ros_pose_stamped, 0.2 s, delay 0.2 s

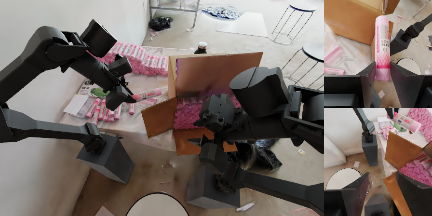R 33 -112 305, 8 67 -74, 99 -13 -1, 49. L 114 105 287, 14 -59 -80, -81 -53 25, 22. Camera -155 -71 653, 56 15 -81, 26 -97 0
right_pose: {position: {x: 0.0325, y: -0.1119, z: 0.3049}, orientation: {x: -0.701, y: -0.613, z: -0.270, w: 0.244}}
right_gripper: {position: 0.0495}
left_pose: {position: {x: 0.1138, y: 0.1053, z: 0.2875}, orientation: {x: 0.851, y: -0.417, z: 0.204, w: 0.244}}
left_gripper: {position: 0.0220}

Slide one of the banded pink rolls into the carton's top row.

right_pose: {position: {x: 0.0341, y: -0.1084, z: 0.3015}, orientation: {x: -0.704, y: -0.615, z: -0.265, w: 0.237}}
right_gripper: {position: 0.0504}
left_pose: {position: {x: 0.0605, y: 0.0509, z: 0.2927}, orientation: {x: 0.709, y: -0.638, z: 0.188, w: 0.236}}
left_gripper: {position: 0.0157}
